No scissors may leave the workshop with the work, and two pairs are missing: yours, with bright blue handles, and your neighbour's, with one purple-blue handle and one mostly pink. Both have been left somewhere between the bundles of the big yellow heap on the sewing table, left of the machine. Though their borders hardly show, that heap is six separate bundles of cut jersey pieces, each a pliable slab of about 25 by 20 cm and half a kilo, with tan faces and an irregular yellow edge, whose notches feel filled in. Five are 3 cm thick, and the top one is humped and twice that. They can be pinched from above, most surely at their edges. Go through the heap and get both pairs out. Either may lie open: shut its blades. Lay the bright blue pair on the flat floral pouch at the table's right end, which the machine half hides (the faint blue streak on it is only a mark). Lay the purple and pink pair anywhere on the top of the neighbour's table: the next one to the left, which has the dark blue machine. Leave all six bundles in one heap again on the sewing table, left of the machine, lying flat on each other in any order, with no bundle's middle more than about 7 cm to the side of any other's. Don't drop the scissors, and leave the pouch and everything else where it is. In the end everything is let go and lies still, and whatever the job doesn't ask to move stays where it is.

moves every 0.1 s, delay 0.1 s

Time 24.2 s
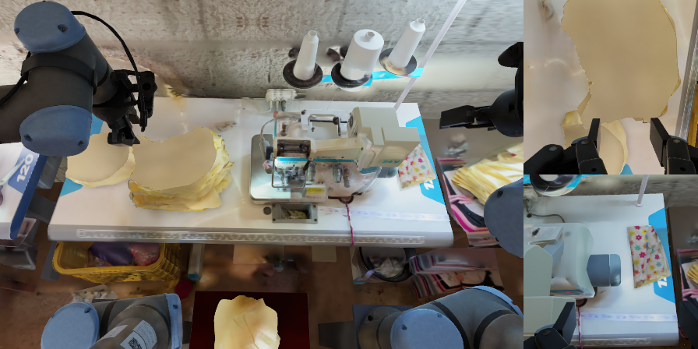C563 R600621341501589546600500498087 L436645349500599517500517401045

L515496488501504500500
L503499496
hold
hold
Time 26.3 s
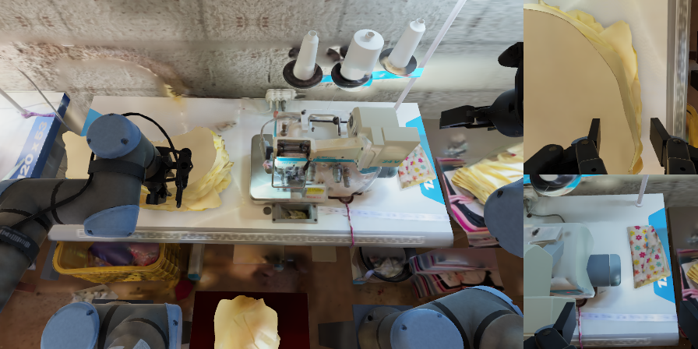C563 R600621341501589546600500498087 L443681335502598518494518402045

L500508499
L500507499
L500506500500500500460
L500504500500500500460
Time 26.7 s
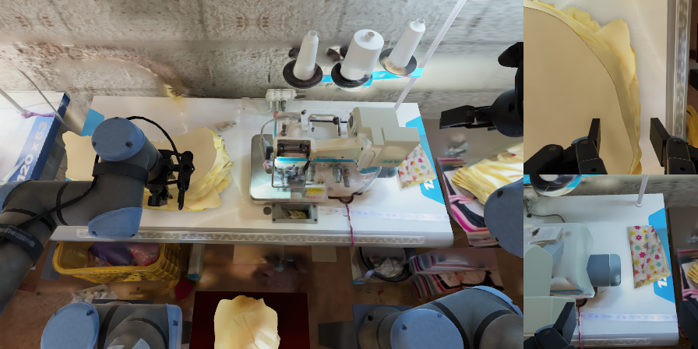C563 R600621341501589546600500498087 L443684335501599517494517402045

L500502500500500500460
L500501500500500500469
L500500500500500500484
L500500500500500500490
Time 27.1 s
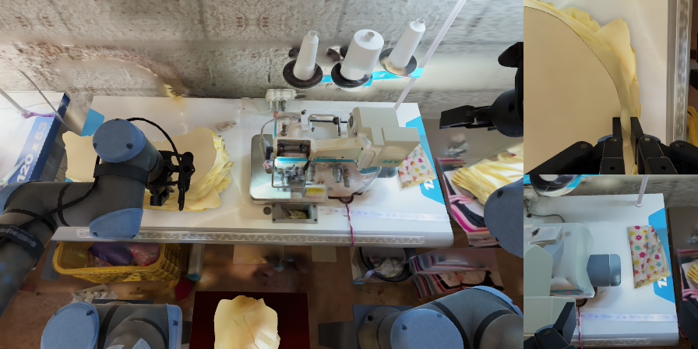C563 R600621341501589546600500498087 L443684335501599517494517402010

L500490502500500500490
L500480504500500500490
L500481504
L500491502
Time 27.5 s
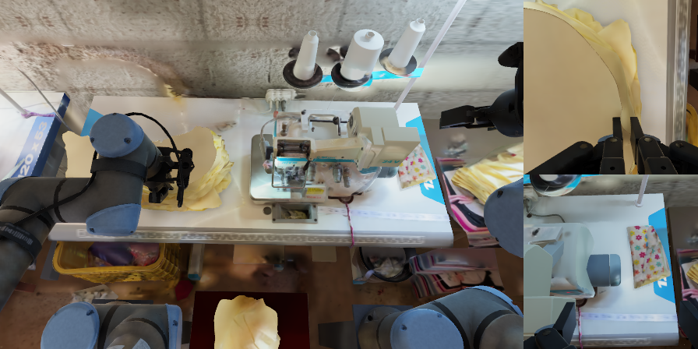C563 R600621341501589546600500498087 L443679336501599517494517402010

hold
hold
L499486505
L499472510
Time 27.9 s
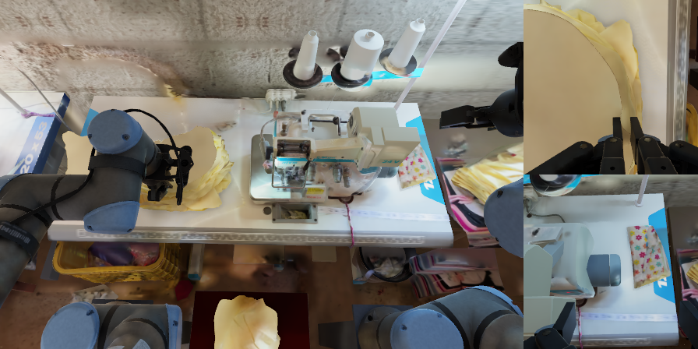C563 R600621341501589546600500498087 L443679336501599517494517402010

L498454522
L498448529
L497447540500501500490
L497451545500503500490
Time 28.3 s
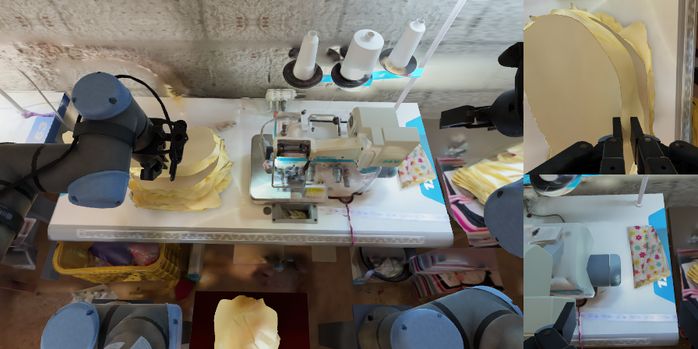C563 R600621341501589546600500498087 L442663344501598517494517402010

L497458552500504500490
L496462555500504500490
L497468554500503500490
L498470552500503500490
